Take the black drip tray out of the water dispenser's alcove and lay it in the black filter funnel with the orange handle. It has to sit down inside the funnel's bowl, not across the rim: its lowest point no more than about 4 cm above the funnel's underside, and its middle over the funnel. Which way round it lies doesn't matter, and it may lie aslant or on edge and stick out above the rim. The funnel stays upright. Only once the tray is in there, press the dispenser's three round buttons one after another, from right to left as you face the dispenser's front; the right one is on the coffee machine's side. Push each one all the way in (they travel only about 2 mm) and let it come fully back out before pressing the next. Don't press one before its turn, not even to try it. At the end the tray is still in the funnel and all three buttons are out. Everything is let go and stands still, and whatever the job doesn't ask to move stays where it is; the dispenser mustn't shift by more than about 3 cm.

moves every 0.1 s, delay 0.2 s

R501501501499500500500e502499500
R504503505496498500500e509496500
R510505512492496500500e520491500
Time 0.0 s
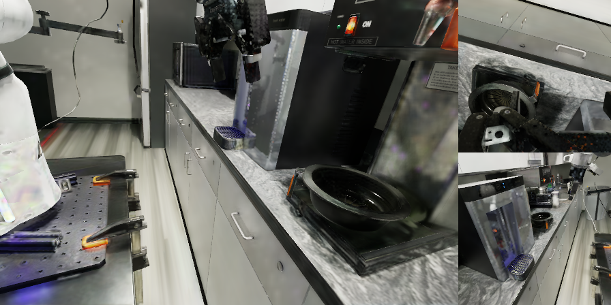C523 R505511343529596503446513583087e373420320

R517508521487494500500e533486502
R525510532482491498500e546481506
R531514545479488497500e559477512
R535518559477485495500e569476520
R536522574477482492500e576478529
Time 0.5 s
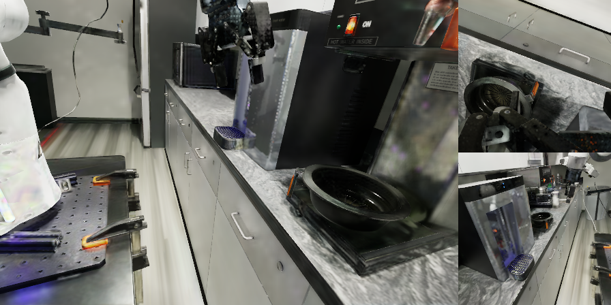C523 R508514350530595492438526574087e381417321

R534526589478478490500e579481538
R527531603480475488500e578486547
R517536615483472488500e574492556
R505542623486470487500e568498562
R491546626490469488500e560504566
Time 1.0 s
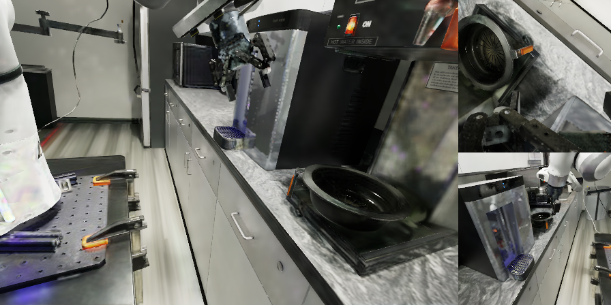C523 R515522383548585478427552543087e403412331

R479549623493469490500e551510567
R468550614496470492500e541513565
R463548602499473494500e533516559
R462543585500476496500e524516551
R467535566501481498500e517514541
